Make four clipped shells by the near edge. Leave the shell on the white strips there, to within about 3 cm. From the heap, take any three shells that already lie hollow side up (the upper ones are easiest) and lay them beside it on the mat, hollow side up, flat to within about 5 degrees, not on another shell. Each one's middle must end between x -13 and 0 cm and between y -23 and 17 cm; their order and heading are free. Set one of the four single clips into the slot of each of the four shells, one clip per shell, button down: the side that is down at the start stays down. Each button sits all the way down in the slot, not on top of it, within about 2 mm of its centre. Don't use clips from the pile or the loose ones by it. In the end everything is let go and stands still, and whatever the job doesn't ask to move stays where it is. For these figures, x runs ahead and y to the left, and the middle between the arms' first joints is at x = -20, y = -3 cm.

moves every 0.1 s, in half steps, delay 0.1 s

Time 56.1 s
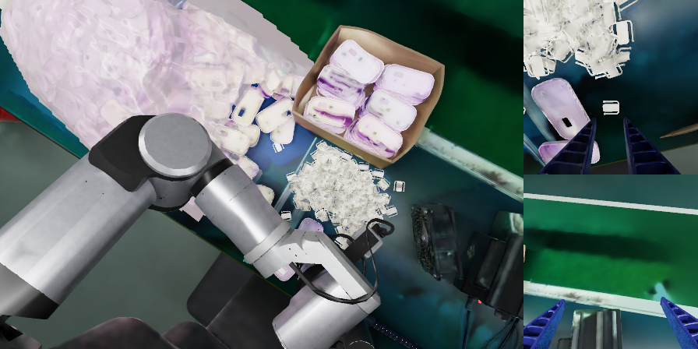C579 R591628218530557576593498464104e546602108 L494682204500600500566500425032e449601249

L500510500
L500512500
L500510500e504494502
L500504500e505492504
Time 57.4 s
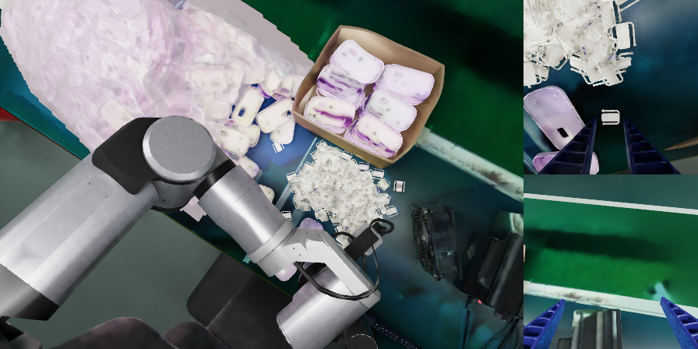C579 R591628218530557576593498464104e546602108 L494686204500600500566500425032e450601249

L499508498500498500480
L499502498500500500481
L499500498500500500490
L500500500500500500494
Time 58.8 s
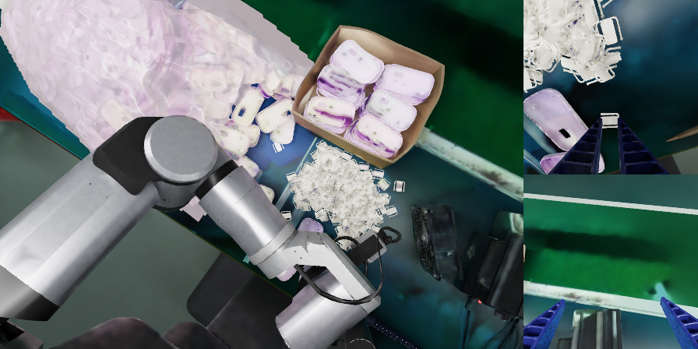C579 R591628218530557576593498464104e546602108 L494684204500600500554500416019e451599249

L491484508500536500500
L487486509500536500500
L483488511502536499500
L481490512502536499500
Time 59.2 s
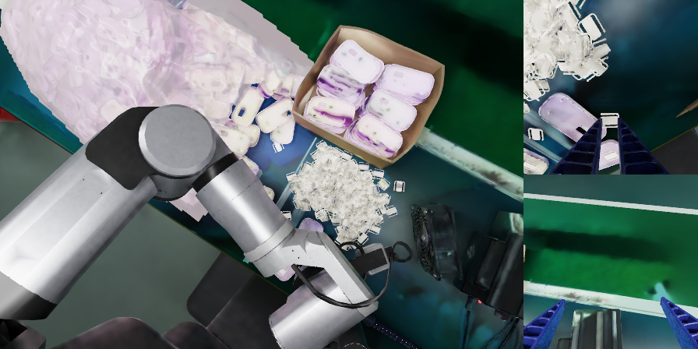C579 R591628218530557576593498464104e546602108 L491681205500600500525500403019e451595253

L479494511500536500500
L477496512500534500500e485494517
L475496513500536500500e482494516
L474498512500536500500
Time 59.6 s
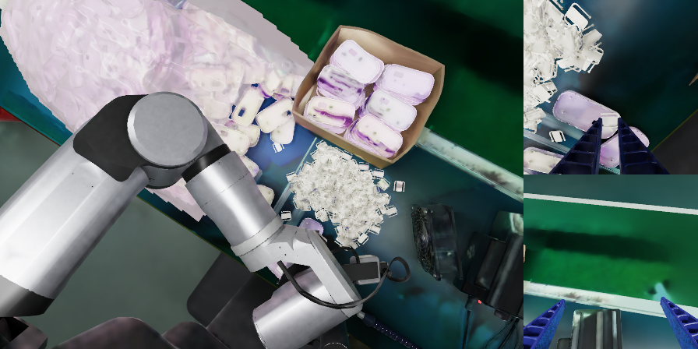C579 R591628218530557576593498464104e546602108 L487680208500600500501500400019e450593255

L477502512500534500500
L480502513500536500500
L481502512502536499500
L485502510502534499500
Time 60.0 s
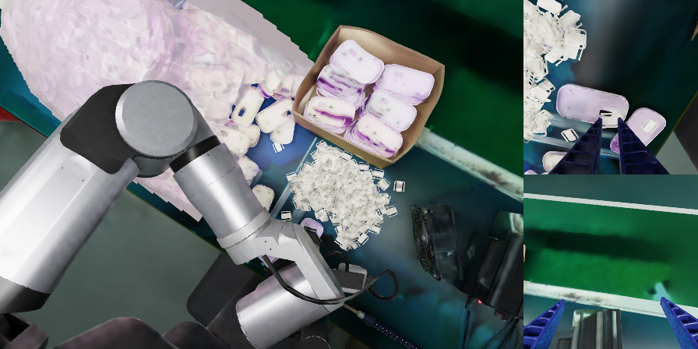C579 R591628218530557576593498464104e546602108 L482681210500600500474500403019e448591258

L493502507500520500500
L497504507500522500500
L497504507500532500500
L499506506502518499500e494504502
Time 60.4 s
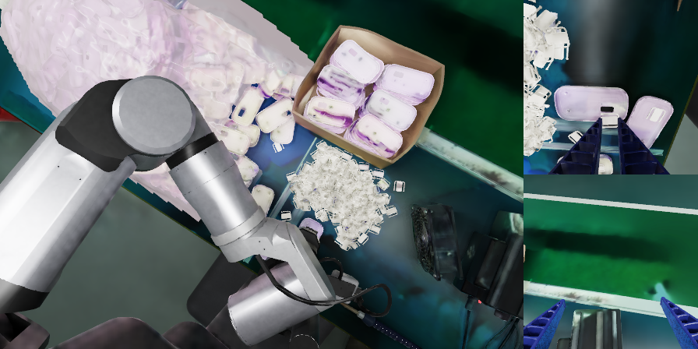C579 R591628218530557576593498464104e546602108 L480681210500600500455500411019e448590259

L500508504e492510498
L499510498
L501512502
L500510500
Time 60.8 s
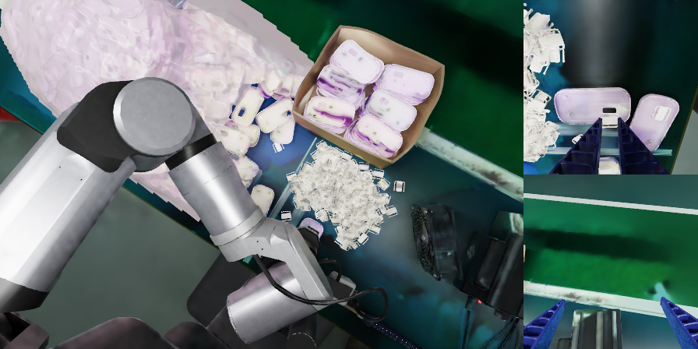C579 R591628218530557576593498464104e546602108 L480683211501600501451501413019e447591259

L500506500
hold
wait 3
L500504500
L500508500
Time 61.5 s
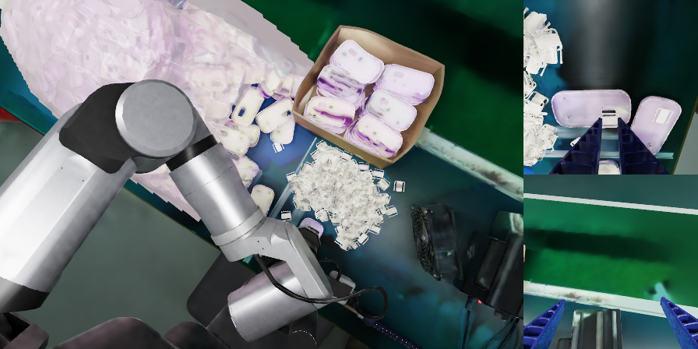C579 R591628218530557576593498464104e546602108 L480684211501600500451501413019e447591259

L500512500
L500508500
L500506500
L500508500
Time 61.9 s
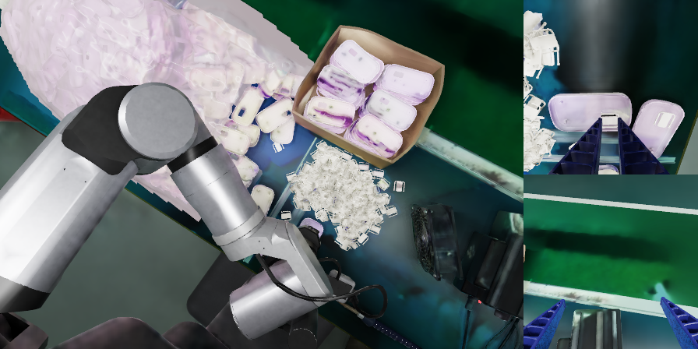C579 R591628218530557576593498464104e546602108 L480686211501600500451501413019e447592258

L500508500
hold
hold
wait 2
L500502500498500501514
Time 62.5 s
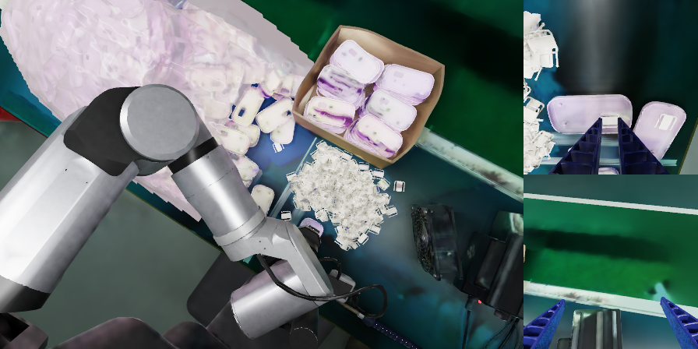C579 R591628218530557576593498464104e546602108 L480687211501600501451501413019e447592258

L500502500498500501507
L500500500
L497496499
L499486498
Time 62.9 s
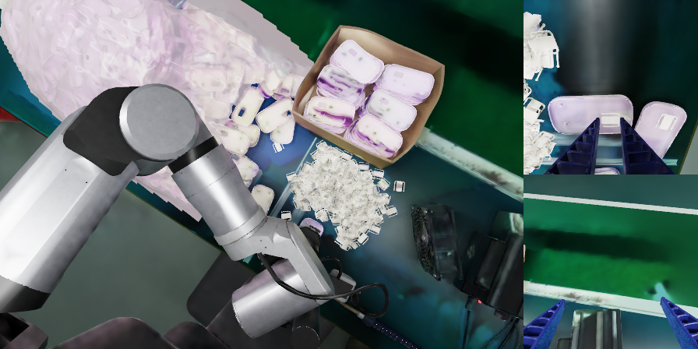C579 R591628218530557576593498464104e546602108 L480687211500600500450500413025e447592258

L499476498
L501460523501484497535
L496450543501468497535
L494460558502468499520
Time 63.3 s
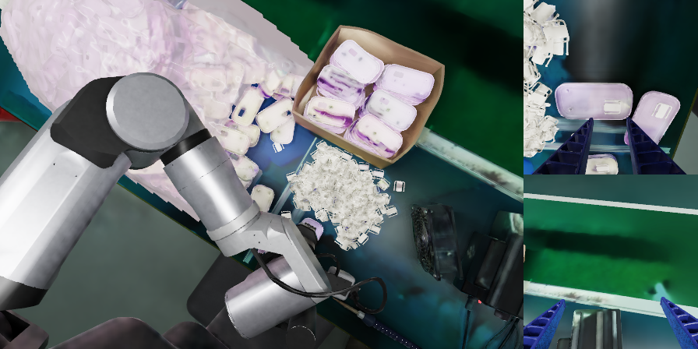C579 R591628218530557576593498464104e546602108 L479680215500600500461500408056e443589262

L496472564500474500500
L496482557500478500500
L498486556501478497500e454490520
L495486563499474498500e448490519
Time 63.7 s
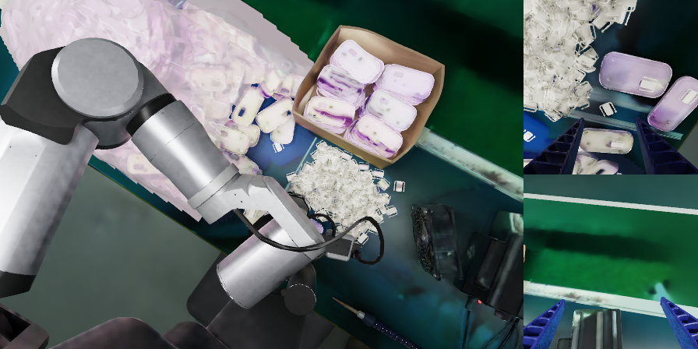C579 R591628218530557576593498464104e546602108 L477676227501600500478500402059e435584268

L492490555500476500500
L493492556502476499500
L490494563499474498500
L493496559500476500500
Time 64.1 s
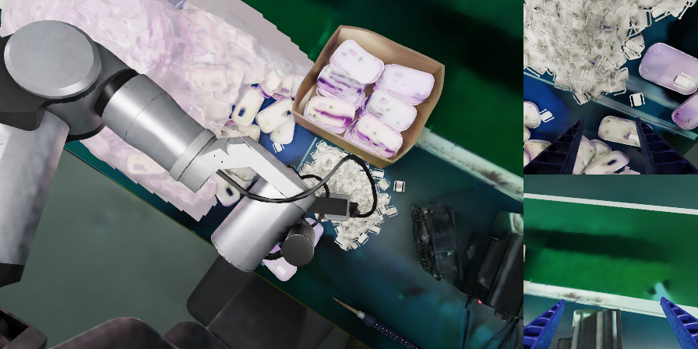C579 R591628218530557576593498464104e546602108 L476674238501600500493500400059e427582270

L494496558500476500500
L493498564499474498500
L492498562502476499500
L493500559500476500500
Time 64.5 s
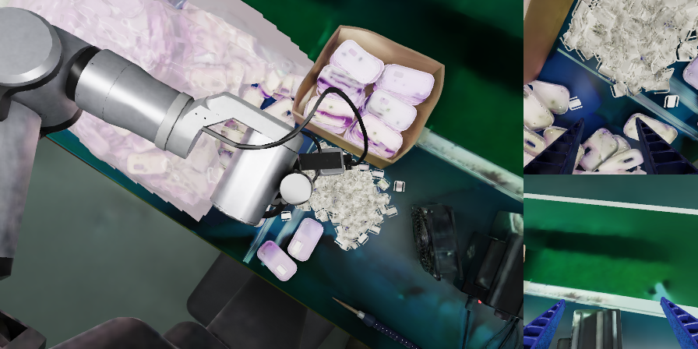C579 R591628218530557576593498464104e546602108 L473674252501600501513501401059e420579272

L493500564499472498500
L492500562502476499500e476502499
L492502558500478500500e480506499
L492504558500476500500
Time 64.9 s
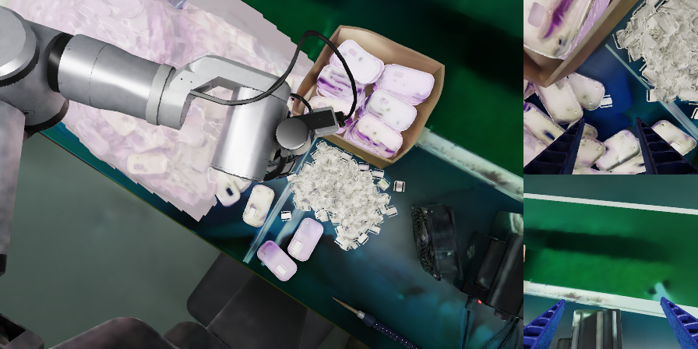C579 R591628218530557576593498464104e546602108 L472675264501600500529500404059e415578273

L493502556500476500500
L497500533499486498500
L497504528502488499500
L497508525500488500500
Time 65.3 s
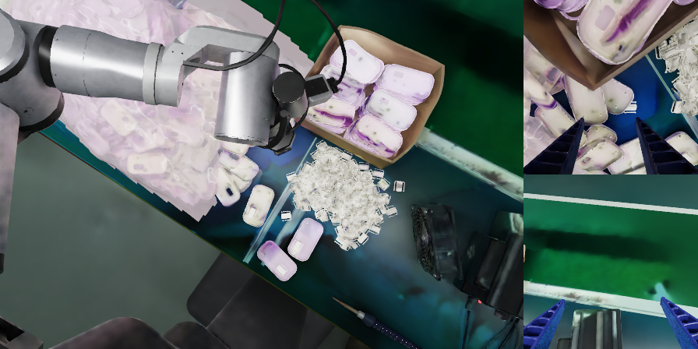C579 R591628218530557576593498464104e546602108 L470675272501600501541500409059e413578273

L497506525500488500500
L501504521499490498500
L501504516499492498500
L500504514
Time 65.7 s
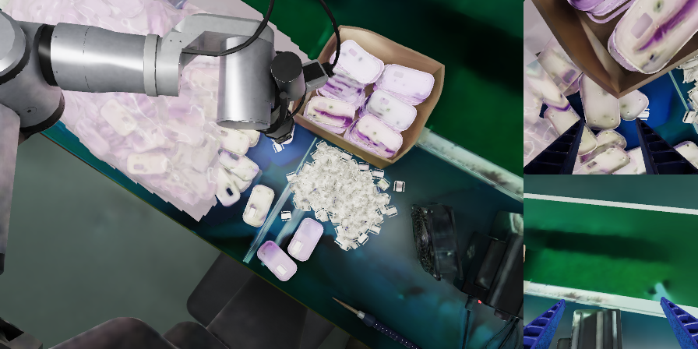C579 R591628218530557576593498464104e546602108 L470677277501600501547500412059e413578272

L501502509500496500500
L501502509500494500500
L501502509499494498500
L501502509499494498500
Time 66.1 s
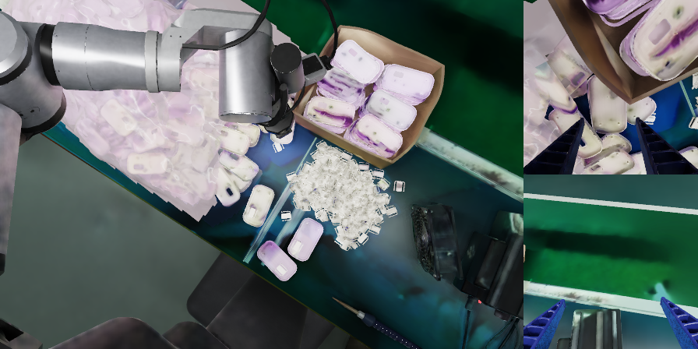C579 R591628218530557576593498464104e546602108 L470678279501600501549500413059e413579272

L500500507
L500498504
hold
hold
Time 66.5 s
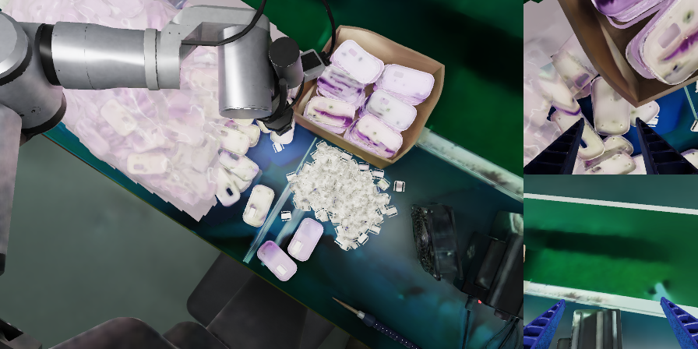C579 R591628218530557576593498464104e546602108 L470678280502600501551500414059e414579272

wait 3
L502516499
L501534497501498502500
L498534497
L496528498
L498514501500500500480
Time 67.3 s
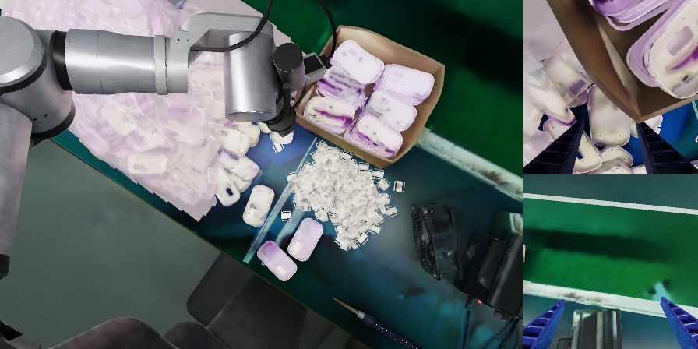C579 R591628218530557576593498464104e546602108 L470684280501600501552500415059e415582271

L499506498500500500481
L500502500500500500490
L499502498501500502494
L499502498501500502494
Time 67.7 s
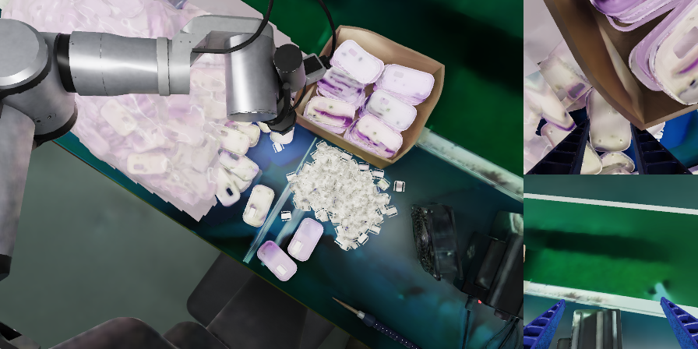C579 R591628218530557576593498464104e546602108 L470684280501600501553500415046e415582271

L499500498500502500494
L499498498500502500504
hold
L496486498
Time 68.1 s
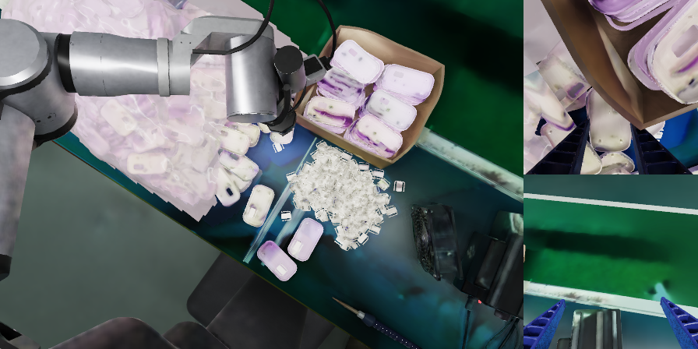C579 R591628218530557576593498464104e546602108 L470684280501600501552500414046e414582271

L491476494
L487460468
L485450443
L494468461
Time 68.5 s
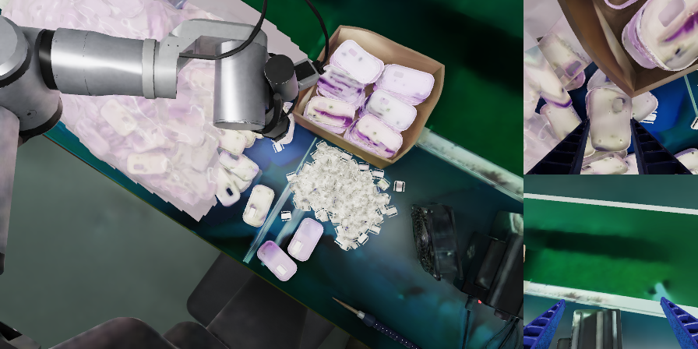C579 R591628218530557576593498464104e546602108 L466679275500600501553501415046e411579272

L502488489
L503496505
L503496505
L503496505
L503496505
L502498503
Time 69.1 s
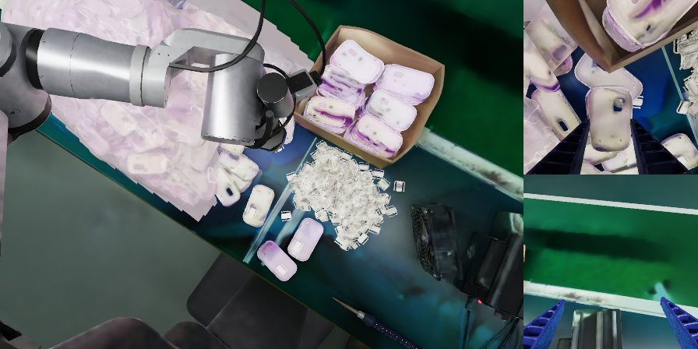C579 R591628218530557576593498464104e546602108 L466676271501600501552500414046e410578272

hold
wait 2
L512498474500496500500
L522498446500492500500
L523500443
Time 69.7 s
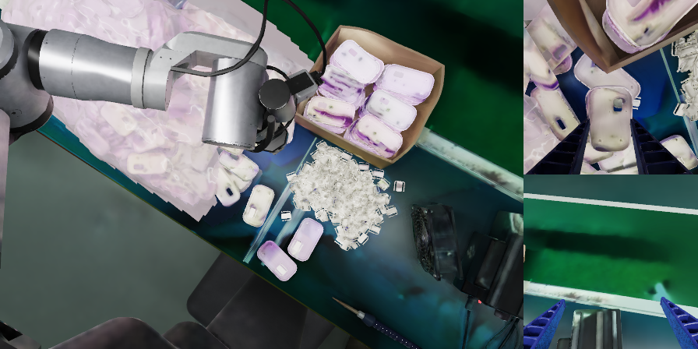C579 R591628218530557576593498464104e546602108 L469676267501600502556501417046e411579272

L518502443498498501500
L521502437
L526502426497498499500
L515502453
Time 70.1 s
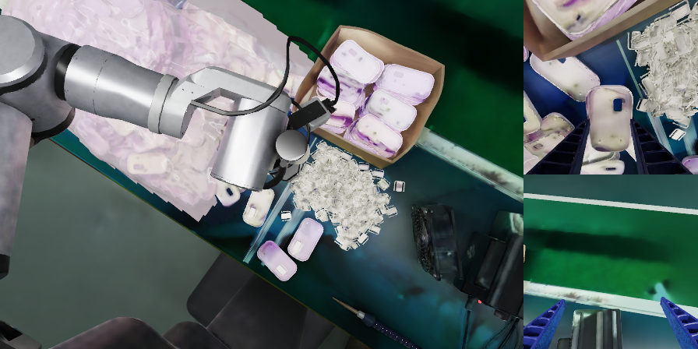C579 R591628218530557576593498464104e546602108 L474676255501600501558500419046e416582271

L515504453498498501500e519526488
L520504442501496502500e528534484
L525504424497496499500
L514504451
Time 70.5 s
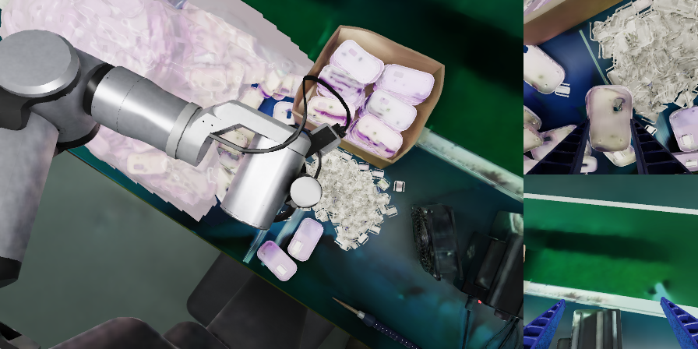C579 R591628218530557576593498464104e546602108 L477676245501600502560501420046e421587269

L514506451498498501500
L518508439499496503500
L523506428498496501500
L514504455
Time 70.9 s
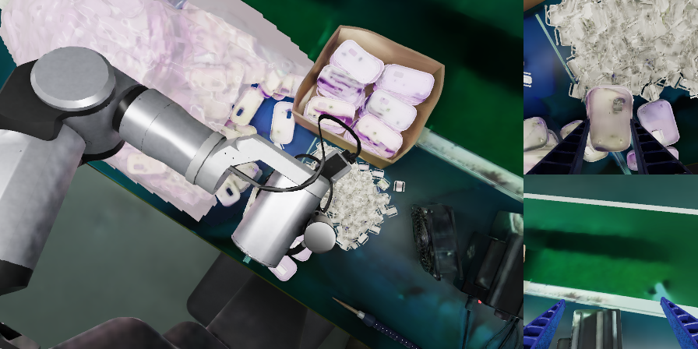C579 R591628218530557576593498464104e546602108 L482677232501600501564500423046e429592265

L514504455500498500500
L520506442500496500500
L524508430498496501500
L514506458e524522475
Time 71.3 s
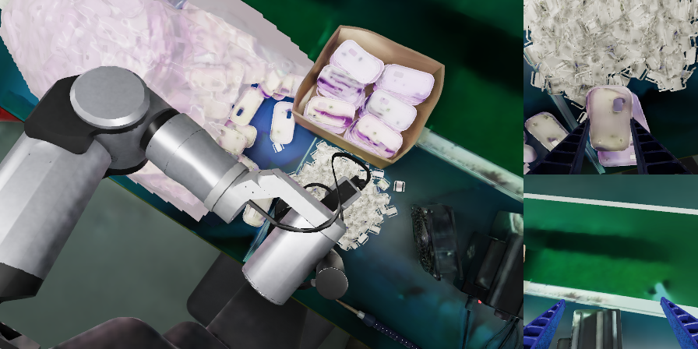C579 R591628218530557576593498464104e546602108 L487678221501600501566500425046e436596260

L514506458498498501500e523522473
L519510440498494501500
L523512428
L511510455
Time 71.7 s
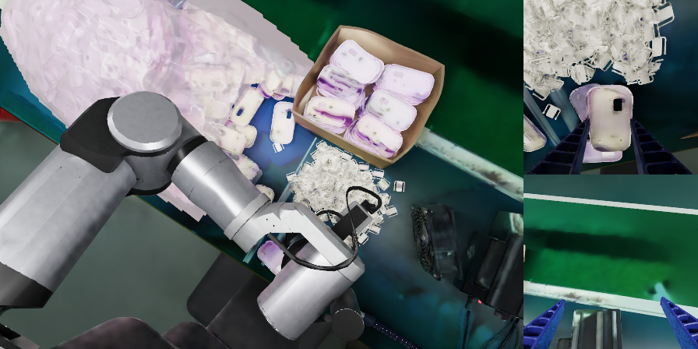C579 R591628218530557576593498464104e546602108 L491678212501600500568500427046e442600254

L508514464499496503500
L510518463
L509518461498498501500e525502479
L505516471e520498487
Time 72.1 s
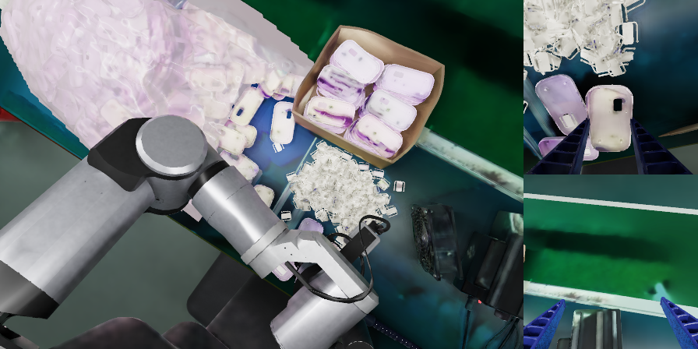C579 R591628218530557576593498464104e546602108 L494681203500600500570500429046e448603248

L505512478500498500500
L504510481
L505508485
L500510488
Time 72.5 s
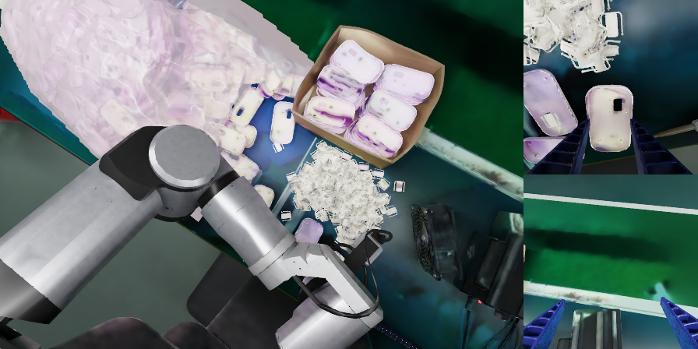C579 R591628218530557576593498464104e546602108 L495683200501600500571500429046e451603246

L497512495
L495514496e504496500
L495514496e506496501
L497510499
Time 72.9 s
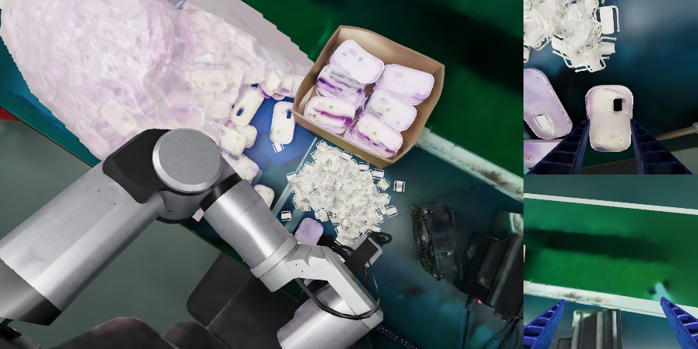C579 R591628218530557576593498464104e546602108 L495685199501600500571499429046e451603245

L497510499
L499506498
L498504497
L497502495
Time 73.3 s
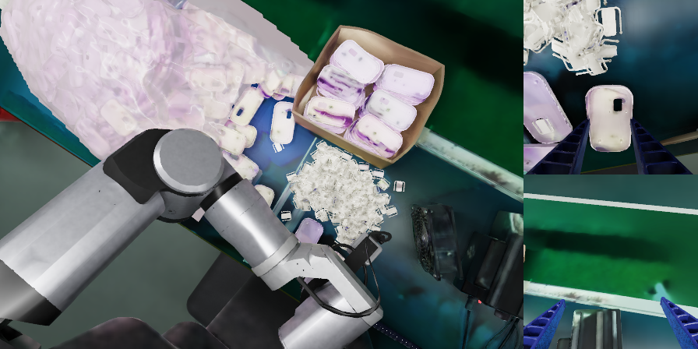C579 R591628218530557576593498464104e546602108 L495686199501600500571500430046e452603245

L498502497
L498502497
L498502497
L498502497
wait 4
L500500500500500500514
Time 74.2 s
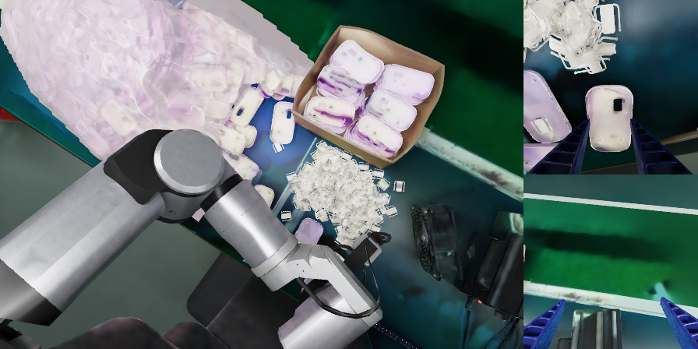C579 R591628218530557576593498464104e546602108 L495686199500600500571500429046e452603245

L500500500500500500512
L500500500500500500507
hold
hold
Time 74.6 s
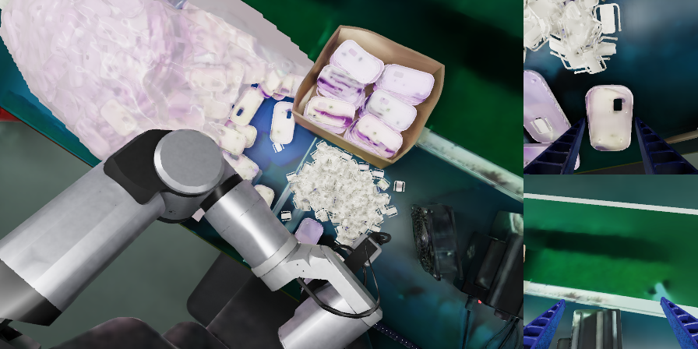C579 R591628218530557576593498464104e546602108 L495686199500600500571500429057e452603246

hold
L500498500
hold
L500486500
L500476500
L496474509500484500474
L490478518500468500474
L479484530500466500486
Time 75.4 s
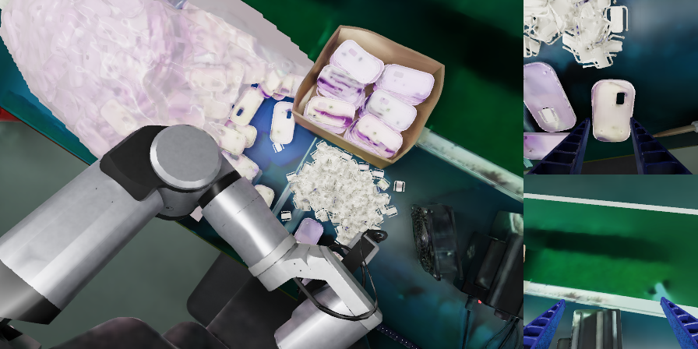C579 R591628218530557576593498464104e546602108 L494683200500600500576500435040e450602247

L471488540500466500500
L467490545500466500500
L466492543500466500500
L466494543500466500500
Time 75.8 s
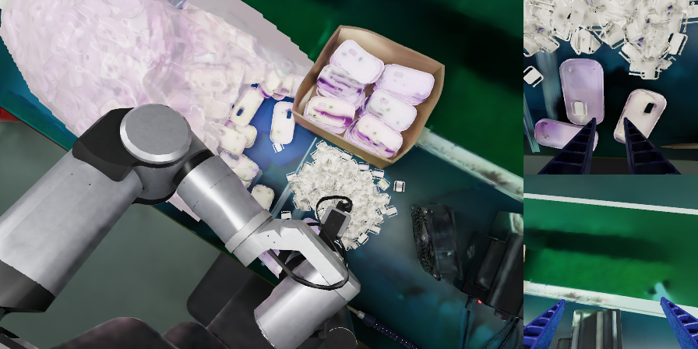C579 R591628218530557576593498464104e546602108 L487680209500600500592501460032e440602254

L467496545499466498500e447490532
L465498546499464498500e445488528
L466500543500466500500
L480500525500482500500
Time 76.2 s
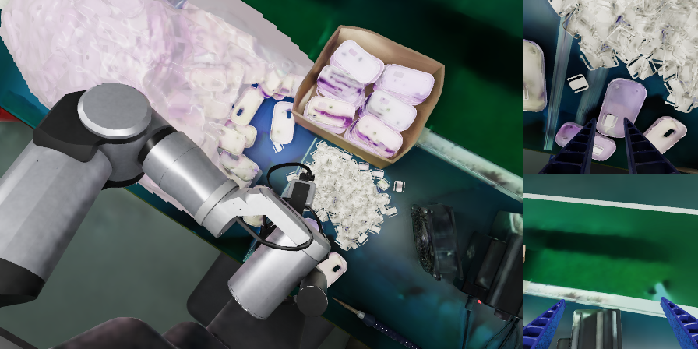C579 R591628218530557576593498464104e546602108 L480680218500600500598500482032e430601259

L485500521500484500500
L483500525499478498500
L481502526502480499500
L489500516500488500500
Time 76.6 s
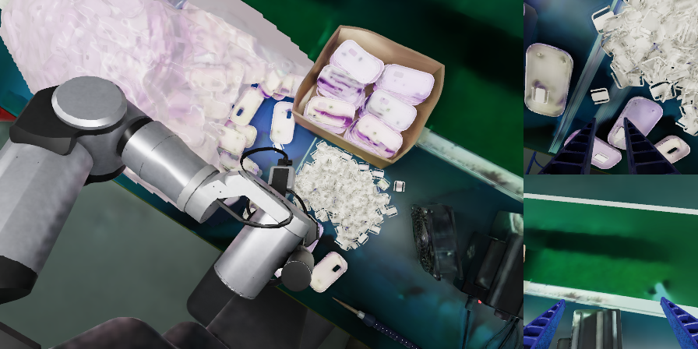C579 R591628218530557576593498464104e546602108 L476681224500600500600500498032e422600261

L491502513499484498500
L493504514499478498500
L492504510500480500500
L497500507500486500500
